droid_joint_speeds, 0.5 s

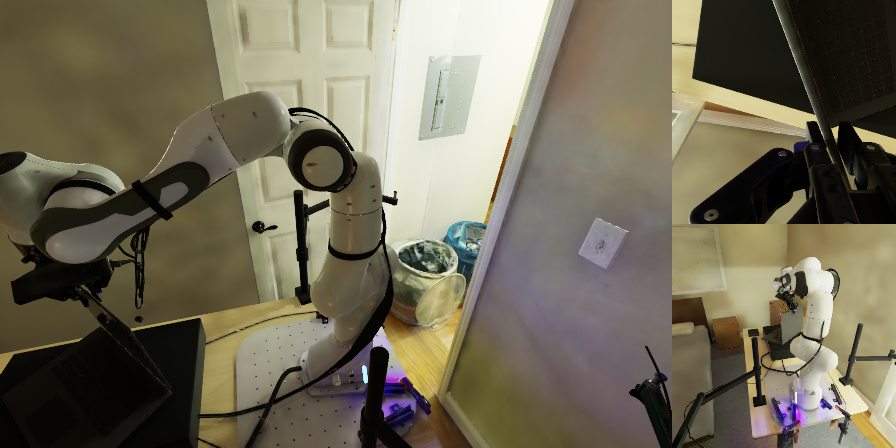R joints 120 4 58 -108 -17 113 75, 586 -88 251, 7 -21 -97, 95 32 0, 15. Camera 206 543 759, -23 -82 -53, -96 27 0

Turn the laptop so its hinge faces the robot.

[0.00, -0.09, 0.00, -0.05, 0.11, -0.06, 0.41, 1.00]
